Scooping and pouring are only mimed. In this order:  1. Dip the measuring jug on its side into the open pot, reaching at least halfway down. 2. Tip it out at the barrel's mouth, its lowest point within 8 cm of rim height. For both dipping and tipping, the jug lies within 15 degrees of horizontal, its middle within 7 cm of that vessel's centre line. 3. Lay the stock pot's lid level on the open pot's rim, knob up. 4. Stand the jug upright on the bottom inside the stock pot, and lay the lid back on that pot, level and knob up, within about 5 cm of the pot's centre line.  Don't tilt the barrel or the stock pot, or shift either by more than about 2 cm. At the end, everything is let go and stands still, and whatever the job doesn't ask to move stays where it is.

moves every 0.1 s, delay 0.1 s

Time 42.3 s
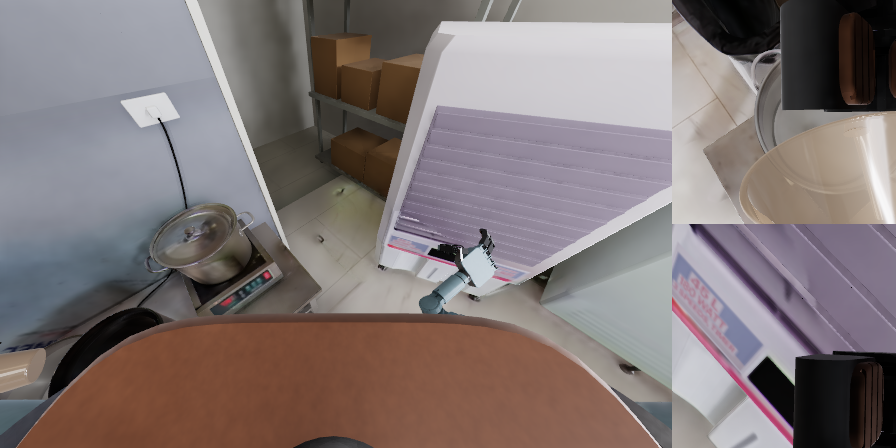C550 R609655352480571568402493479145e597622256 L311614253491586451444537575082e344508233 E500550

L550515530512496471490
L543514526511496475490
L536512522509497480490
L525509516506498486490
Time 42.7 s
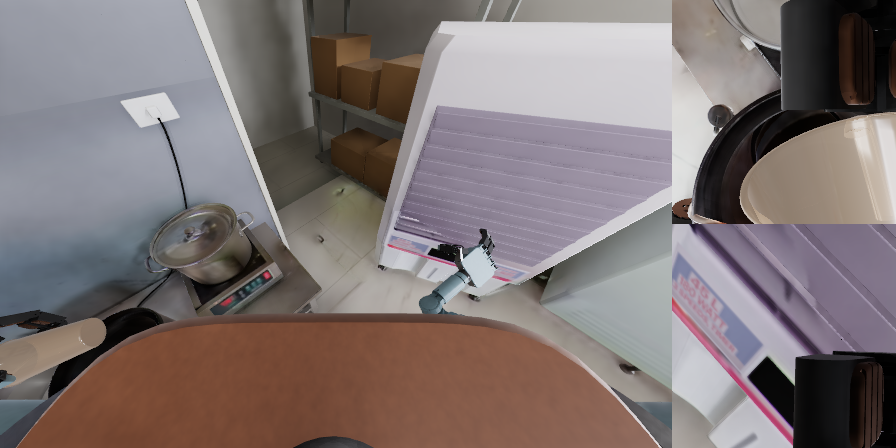C550 R609655352480571568402493479145e597622256 L333620266533589468458544579082e337517234 E500550

L516506510504499491490
L508503504502500495490
hold
hold
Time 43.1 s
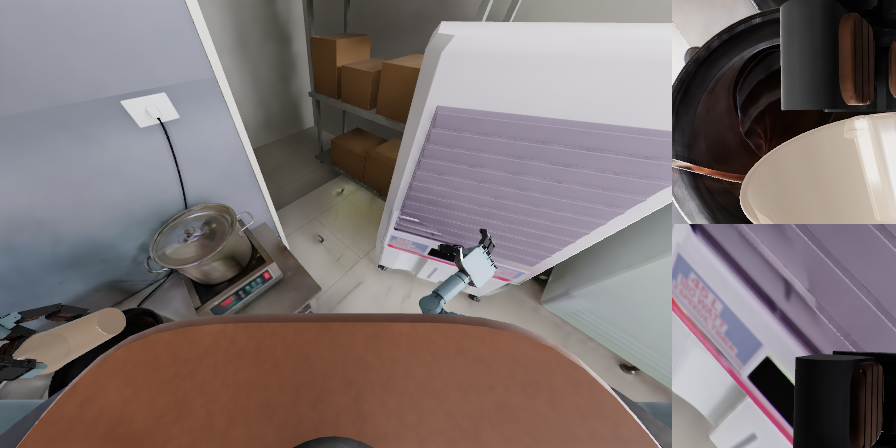C550 R609655352480571568402493479145e597622256 L337622268541587472461545580082e334521235 E500550

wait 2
L504499505502501501490
L509499510504502502490
L518498519508503504490
L526497526511505505490
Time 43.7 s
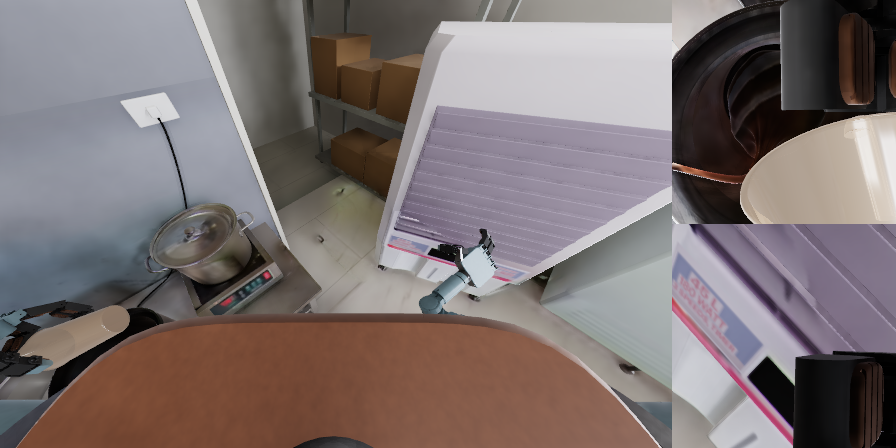C550 R609655352480571568402493479145e597622256 L341621272535590476462537584082e333524234 E500550

L535495535515507505490
L540495542518508507490
L542501540516509508490
L543507536514509508490
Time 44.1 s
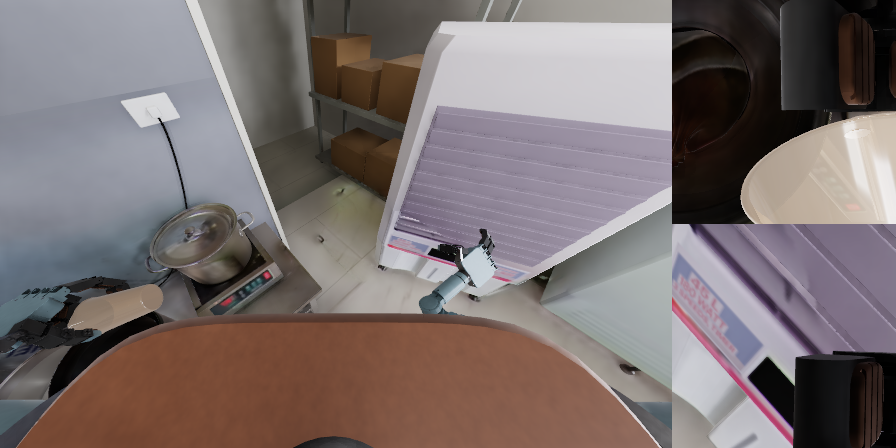C550 R609655352480571568402493479145e597622256 L357621289521598495470511595082e329534236 E500550

L542519529510510510490
L540529523505510513490
L538539517501509514490
L537546512499509516490
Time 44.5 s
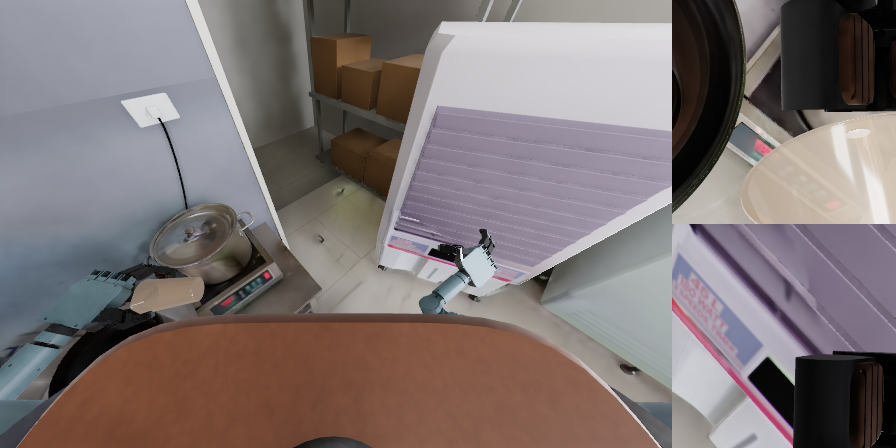C550 R609655352480571568402493479145e597622256 L374633299499600503484497599082e327553244 E500550

L538549511499510517490
L537550510498510516490
L537549510498509517490
L536547511499509518490
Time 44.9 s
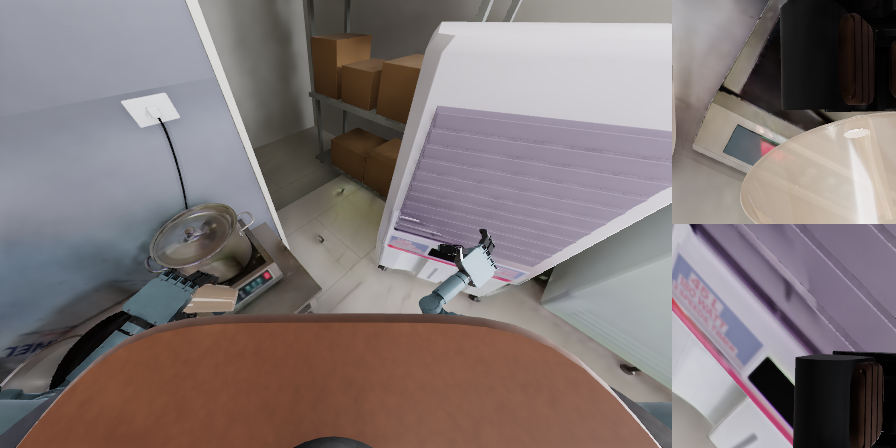C550 R609655352480571568402493479145e597622256 L388655304469595503500497600082e331575254 E500550

L535544511501510520490
L533542511503510522490
L532539510505510523490
L531536510507511525490
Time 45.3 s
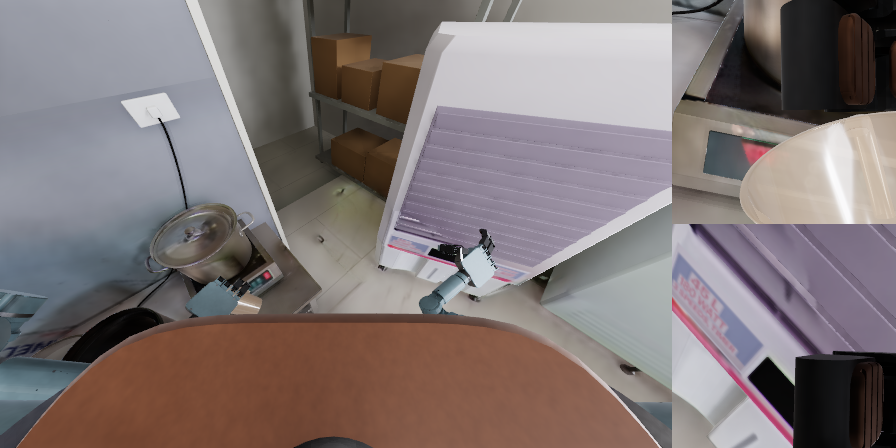C550 R609655352480571568402493479145e597622256 L400672308442581513516495599082e342593260 E500550

L530535511507511526490
L529535511507511527490
L528534510508511526490
L527533509507511525490
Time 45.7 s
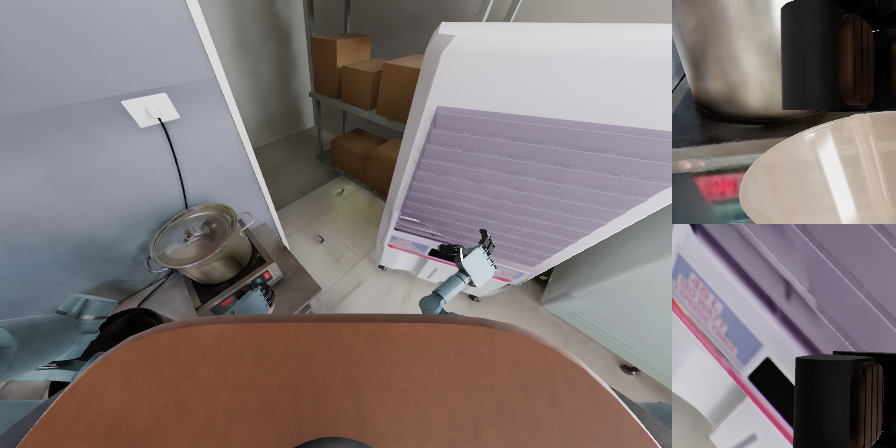C550 R609655352480571568402493479145e597622256 L413689314417542537538495592082e362610263 E500550

L523530508506509521490
L519526507505507517490
L512522503503505511490
L507518501502503506490
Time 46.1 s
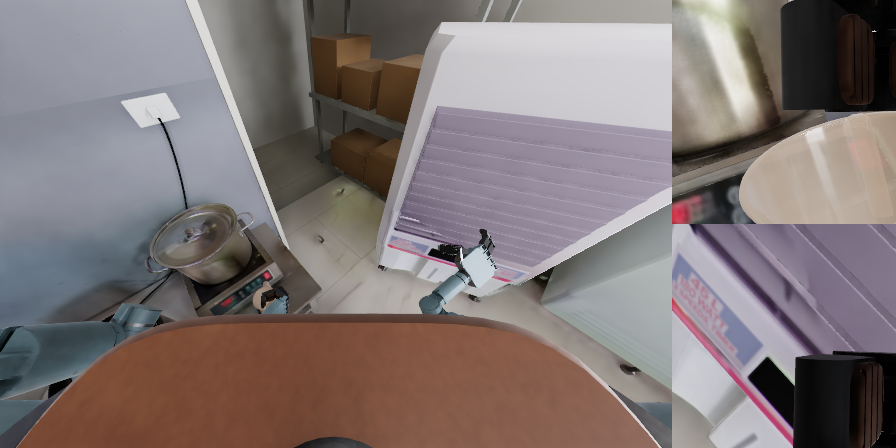C550 R609655352480571568402493479145e597622256 L421701317414516549549499587082e378619261 E500550

L503513501501501504490
L502509500
L501506500
L501504499
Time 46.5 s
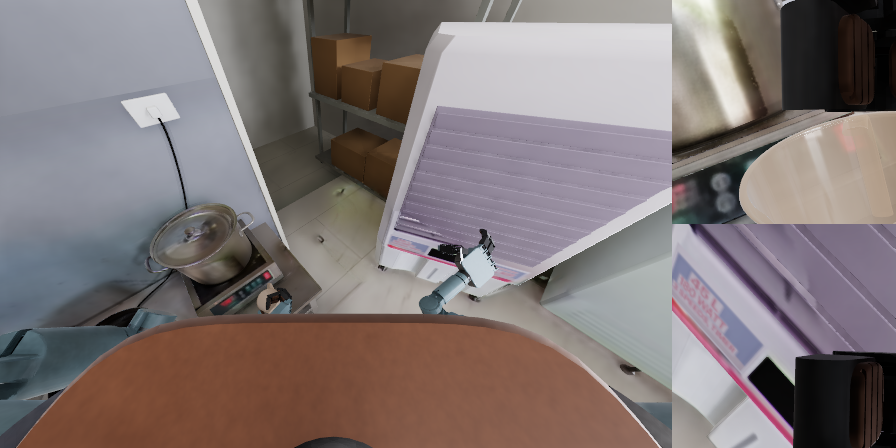C550 R609655352480571568402493479145e597622256 L421705317414513550550500587082e384621259 E500550

hold
hold
hold
hold
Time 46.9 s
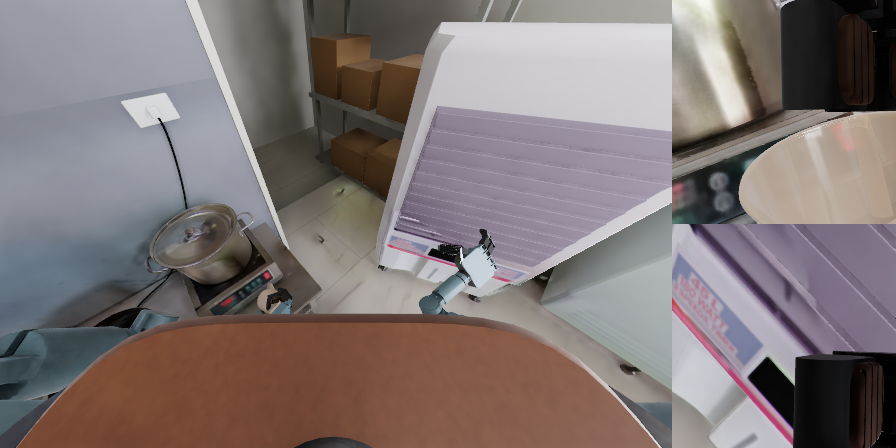C550 R609655352480571568402493479145e597622256 L422706317414512550550500586082e386621259 E500550

L500500499500500499540
L499500499500500499540
L498498498500500500540
L499496498500500500517
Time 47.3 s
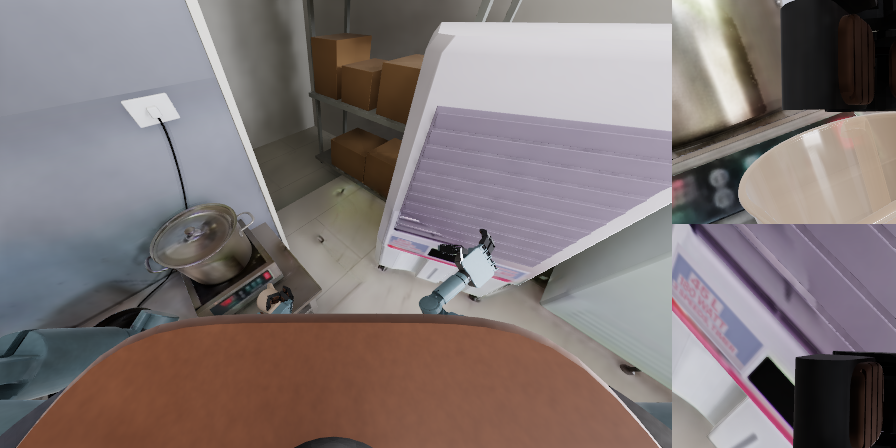C550 R609655352480571568402493479145e597622256 L422706317414513550550500586112e385621259 E500550

L498489498499500500507
L498482498
L496472502500499496500
L494464505500497494500
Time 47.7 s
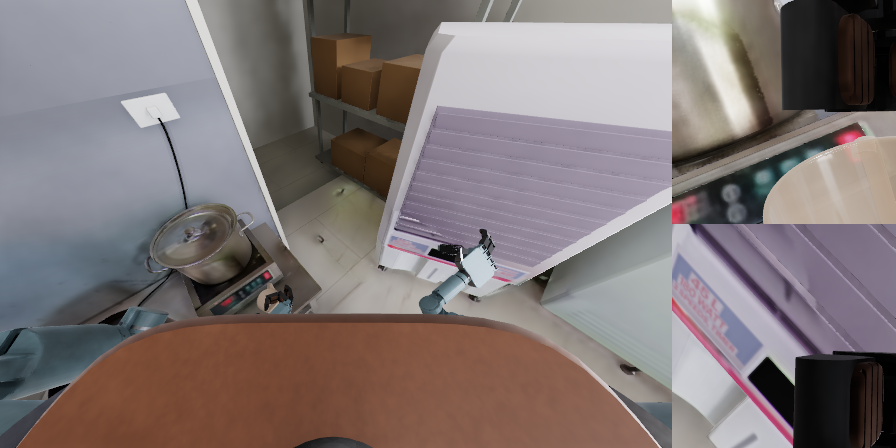C550 R609655352480571568402493479145e597622256 L421698316414514550550500586123e376618262 E500550

L489458512500493490500
L486454518501491486500
L482450526501489482500
L479448530501486478500
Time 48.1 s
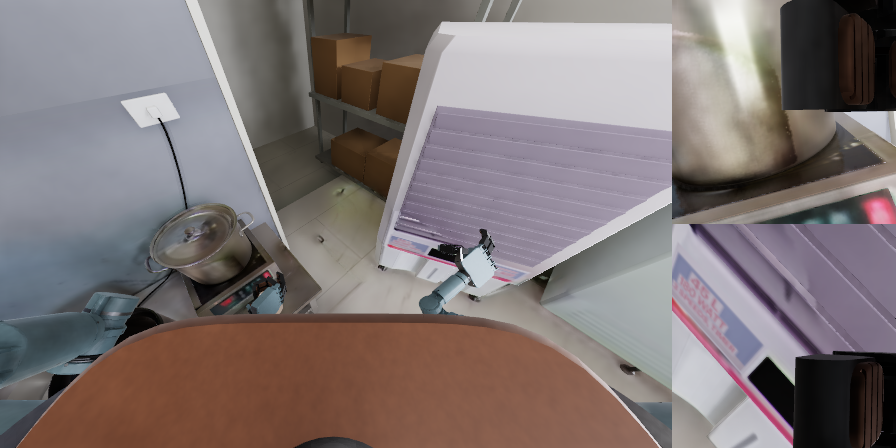C550 R609655352480571568402493479145e597622256 L417681322413529540540492591124e365611266 E500550

L477446532502485477500
L476447531502485477500
L475447531502485477500
L475448532501485478500
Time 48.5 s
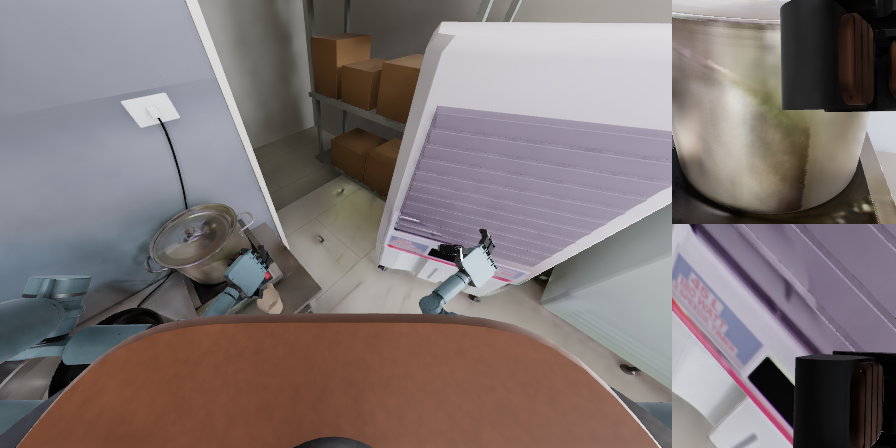C550 R609655352480571568402493479145e597622256 L406656337424563519509481598124e351597271 E500550

L471451531501485480500
L466454530502484482500
L459460530501483486500
L454464529501483488500
